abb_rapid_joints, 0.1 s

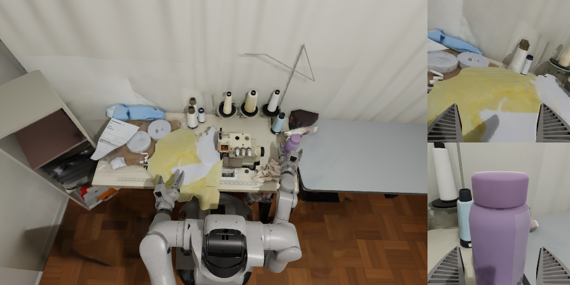R joints -86 0 16 -142 8 -56 -7, 561 -410 123, 89 -29 -35, -31 -95 0, 115. L joints 142 -17 -9 -168 -17 32 -11, 354 258 138, 93 0 -37, 12 -95 30, 119. Camera -161 46 1324, 52 0 -85, 3 -100 2
T_ROB_R: MoveAbsJ [-86.2,0.4,16.3,-141.8,8.2,-55.9,-7.2], vmax, fine, tool0;
T_ROB_R: g_MoveTo 115.0;
T_ROB_L: MoveAbsJ [141.5,-17.4,-9.1,-168.5,-16.6,31.7,-10.6], vmax, fine, tool0;
T_ROB_L: g_MoveTo 119.1;

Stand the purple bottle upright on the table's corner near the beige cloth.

T_ROB_R: MoveAbsJ [-85.9,0.5,16.2,-141.8,8.1,-56.2,-7.5], vmax, fine, tool0;
T_ROB_R: g_MoveTo 98.4;
T_ROB_L: g_MoveTo 118.9;
